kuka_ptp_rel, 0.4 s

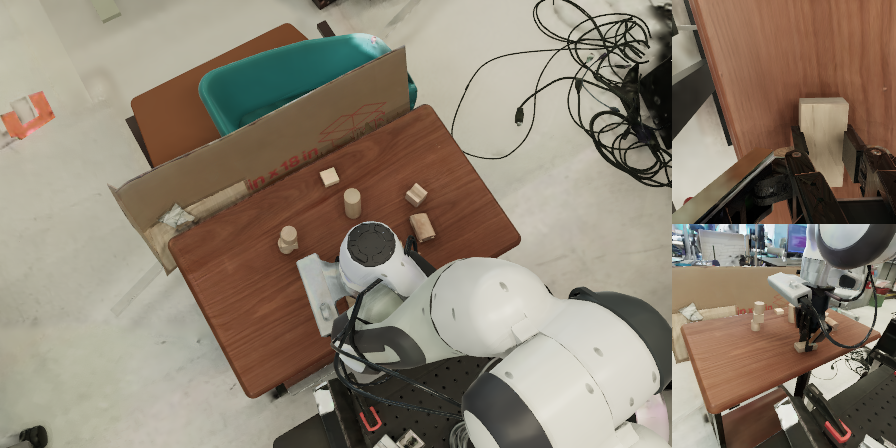R joints 1 22 4 -140 -9 163 112, 475 56 16, 0 0 -100, 99 -14 0, 29. Camera 246 237 1331, 27 -15 -95, -47 -88 0

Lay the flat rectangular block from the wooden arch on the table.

PTP_REL {A1 0.19, A2 0.22, A3 -0.17, A4 0.15, A5 -0.11, A6 0.19, A7 0.25}
GRIP(50.0)
